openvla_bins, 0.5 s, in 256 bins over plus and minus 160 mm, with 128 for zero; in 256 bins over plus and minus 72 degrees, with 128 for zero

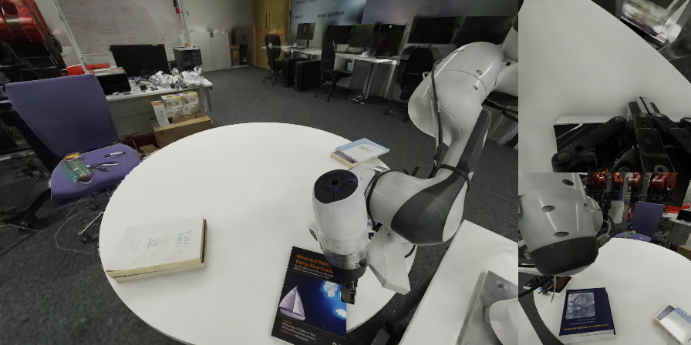R 226 292 509, 31 80 51, -35 59 -72, 0. Camera 562, -3 -80 -60

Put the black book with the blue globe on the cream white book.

128 128 128 128 128 128 0
